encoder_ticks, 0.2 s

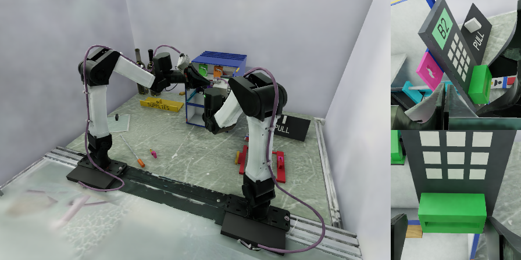R joints 46 100 41 59 46 0, 391 -80 174, 100 -2 -1, -2 -100 0, 61. L joints -25 101 61 48 56 18, 386 -8 271, 18 -98 9, -89 -20 -41, 0. Camera -447 -266 627, 77 29 -58, 35 -94 0
2569,3191,2517,2715,2575,2053,61,1768,3201,2744,2594,2682,2257,0

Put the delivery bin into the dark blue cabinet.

2570,3192,2521,2722,2582,2051,61,1768,3201,2744,2594,2682,2257,0
